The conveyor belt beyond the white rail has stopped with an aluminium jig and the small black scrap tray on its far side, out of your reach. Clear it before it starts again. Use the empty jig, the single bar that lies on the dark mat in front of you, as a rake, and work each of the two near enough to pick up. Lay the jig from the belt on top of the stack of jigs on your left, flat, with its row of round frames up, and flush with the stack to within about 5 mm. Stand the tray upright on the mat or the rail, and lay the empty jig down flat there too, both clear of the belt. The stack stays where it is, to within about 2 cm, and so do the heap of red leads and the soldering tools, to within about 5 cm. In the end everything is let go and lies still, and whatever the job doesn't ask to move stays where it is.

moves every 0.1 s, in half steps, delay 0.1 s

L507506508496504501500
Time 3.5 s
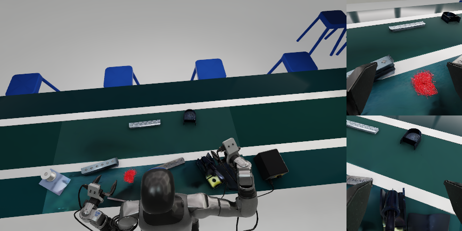C559 R554723347462557573589502545082e572717282 L420750319530526592595496470082e441759260

L515510516495508504500
L521514521493510504500
L523514522493512506500e487488485
L524512524492512507500e482484482
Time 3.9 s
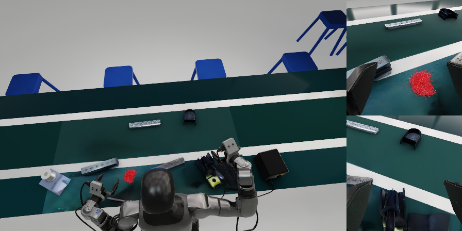C559 R554723347462557573589502545082e572717282 L423752322533530590594495467082e440759260

L528510525493516506500
L527510527495514504500
L526512524495512504500
L525512522495512506500
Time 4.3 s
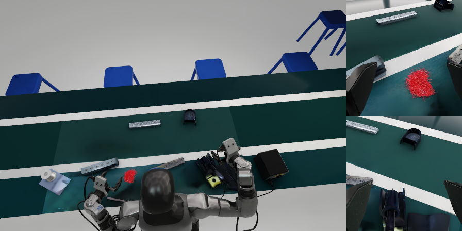C559 R554723347462557573589502545082e572717282 L427754326539535585591496460082e437757259

L527512519495514506500
L528512519495514506500e484492501
L528512517495514506500e484492503
L522508512499512502500
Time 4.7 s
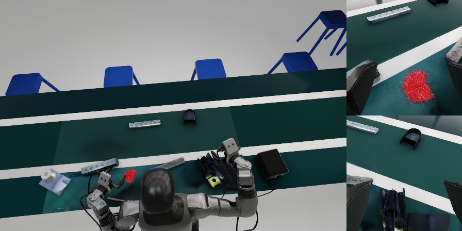C559 R554723347462557573589502545082e572717282 L431757329544539581588497453082e435757261

L523506514499512502500
L524508516497512503500
L526510517497514505500
L526512517497512503500
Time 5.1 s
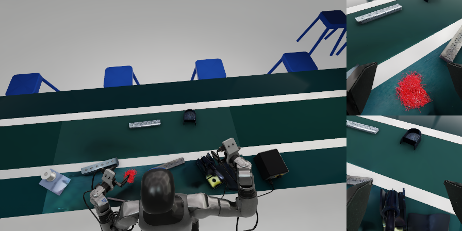C559 R554723347462557573589502545082e572717282 L435759331550541576584497446082e433756262

L519510513497510503500
L519508513497510505500
L522510512497510505500
L527512513497512505500
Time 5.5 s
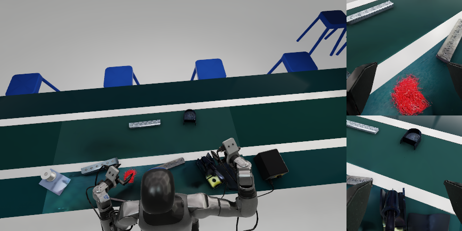C559 R554723347462557573589502545082e572717282 L439761333554544572581497441082e432756264

L527512515497512505500
L518508511497510505500
L518508511497510503500
L522510510497510503500
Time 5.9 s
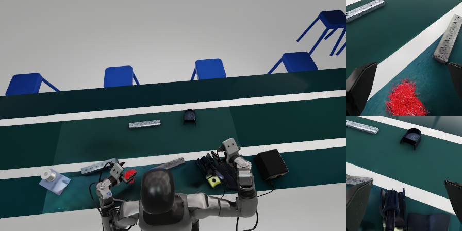C559 R554723347462557573589502545082e572717282 L444763335558547567576498435082e431756266

L527510513497512505500
L527512513497512505500
L518508511499508504500
L519510509499508504500
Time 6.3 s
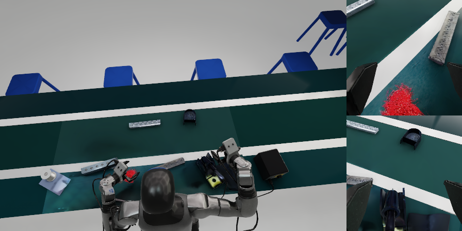C559 R554723347462557573589502545082e572717282 L448765337562549562572497430082e430756269

L523508508499510504500
L528510510500514506500
L528510509497514505500
L528510509498514507500
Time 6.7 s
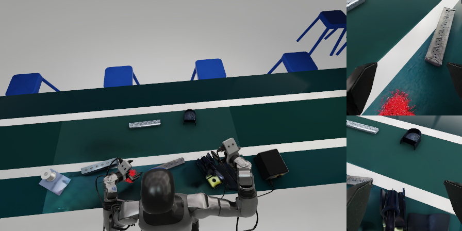C559 R554723347462557573589502545082e572717282 L452767338564551557567498426082e430756271

L528510509497512505500
L530512510497512505500
L528512509499512504500
L527512507500514506500
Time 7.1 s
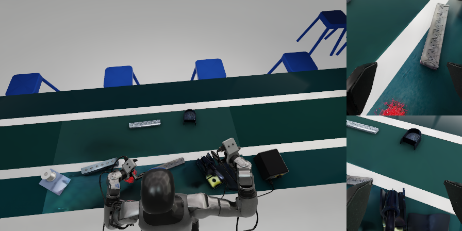C559 R554723347462557573589502545082e572717282 L457769339567554550561497421082e429756274

L528510504500514506500
L530508504500514506500
L524506503500510506500
L524508503500510506500
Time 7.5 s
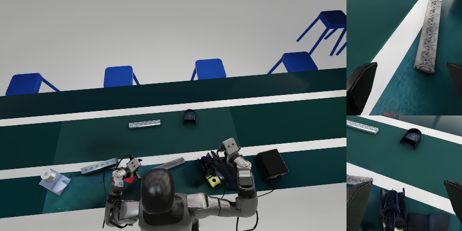C559 R554723347462557573589502545082e572717282 L463772339570557543554498416082e429756277

L525508505500512506500
L526508505499512504500
L523508506499512504500
L514504504501506504500
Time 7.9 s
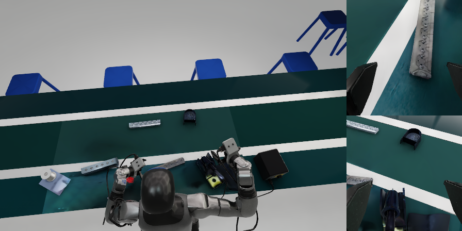C559 R554723347462557573589502545082e572717282 L467774339571560537548498412082e429756280

L514502504501506504500
L515502502503506503500
L518500503503508503500
L516500504503508503500
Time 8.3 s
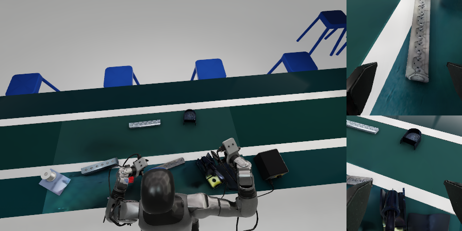C559 R554723347462557573589502545082e572717282 L470775339571561534545497411082e429756282

L516500506503508503500
L514500504502506501500
L512498505502504501500
L510496505502504501500
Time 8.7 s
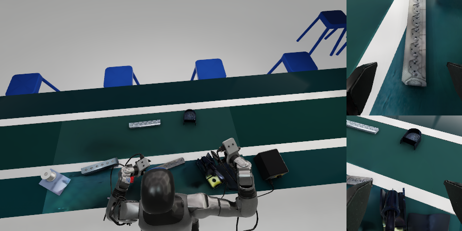C559 R554723347462557573589502545082e572717282 L472776338572563530541497409082e429756283

L510496505503504503500
L510498505502504501500
L509498503502504501500
L510498505504504501500
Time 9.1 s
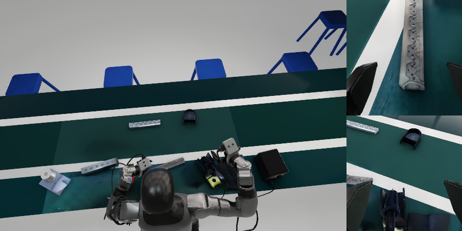C559 R554723347462557573589502545082e572717282 L474777338572564528539497408082e430756284

L510496505505506503500
L511496507505506503500
L511496507502504501500
L510498505502504501500
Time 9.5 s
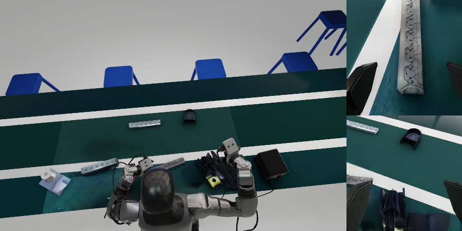C559 R554723347462557573589502545082e572717282 L475778338572564526536497407082e430757285

L510498505
L510496505502504501500
L506494507
L502494508
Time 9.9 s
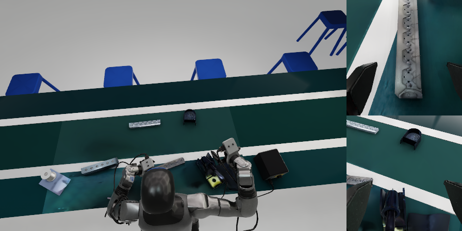C559 R554723347462557573589502545082e572717282 L477778338572565524534497406082e430757286

L500494506
L500492506
L502490506
L502492506
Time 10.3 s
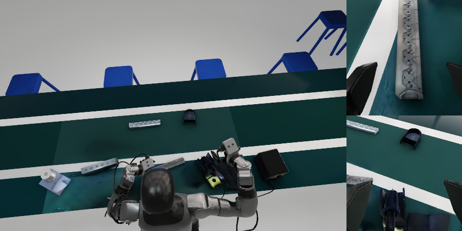C559 R554723347462557573589502545082e572717282 L477779338572565524534497406082e430757287

L501494504
L501496502
hold
hold
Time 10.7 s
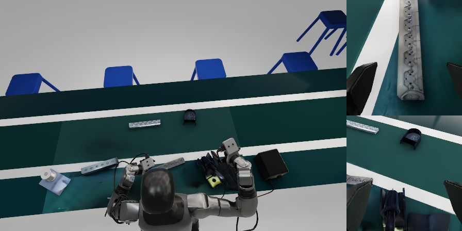C559 R554723347462557573589502545082e572717282 L477778338572565524534498406082e430757287

hold
hold
L503508503502500499476
L506514505500500500476
L507520504500500500486
